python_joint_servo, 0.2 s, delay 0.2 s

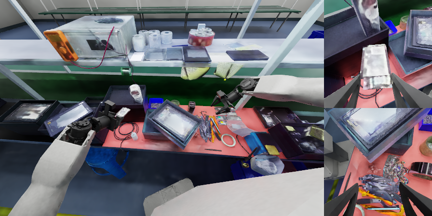R joints 2 -97 25 104 -47 -2 56, 434 -420 262, 9 63 -77, 97 -21 -6, 67. L joints 14 47 -22 -119 32 53 18, 568 160 308, 60 -51 -62, -72 -68 -13, 51. Torso joints -263. Base. Head -18 50. Camera 170 39 788, 59 -21 -78, -36 -93 -1
right.servo_j([0.039, -1.688, 0.429, 1.823, -0.820, -0.032, 0.974])
right.gripper.move(0.067)
left.servo_j([0.244, 0.829, -0.384, -2.080, 0.554, 0.922, 0.320])
left.gripper.move(0.051)
torso.move(-0.263)
base.move(0.000, 0.000, 0.000)
head.move(-0.314, 0.865)

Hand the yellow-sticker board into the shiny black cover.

right.servo_j([0.083, -1.759, 0.486, 1.743, -0.859, 0.097, 0.961])
right.gripper.move(0.068)
left.servo_j([0.167, 0.838, -0.288, -2.079, 0.664, 0.920, 0.138])
left.gripper.move(0.038)
